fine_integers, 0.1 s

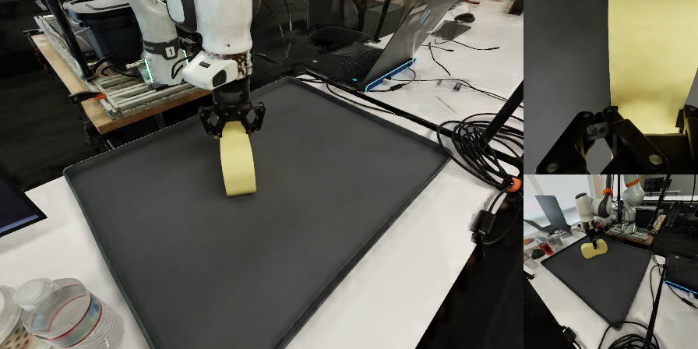R 519 -91 84, -1 -1 -100, 53 85 -1, 57. Camera 920 -363 465, -52 47 -72, 66 75 1
51874,-9146,8413,-8620,-30093,154,5701

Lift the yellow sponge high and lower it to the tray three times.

52571,-9146,8074,-8642,-30146,32,1656
